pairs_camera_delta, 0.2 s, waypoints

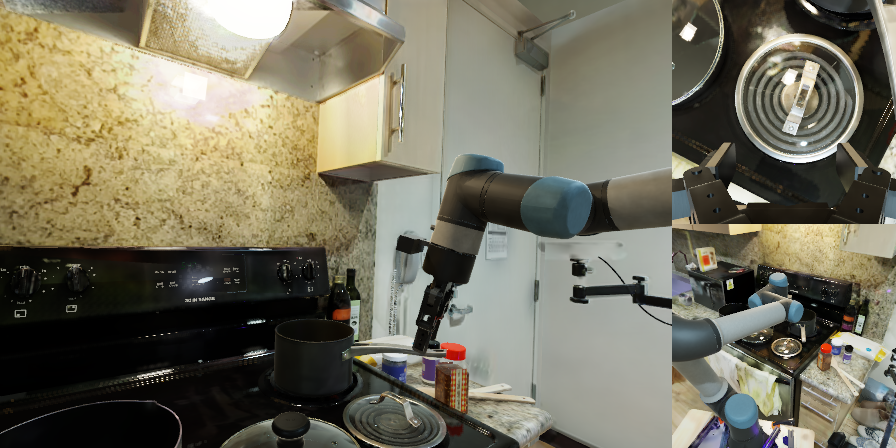R 149 189 565, -25 96 9, 44 3 90, 68. Camera 400, 4 -100 2

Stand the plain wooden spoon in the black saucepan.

position x=+78 y=-2 z=+1 rotation rx=+0.2 ry=-0.7 rz=+0.5 grip=-1
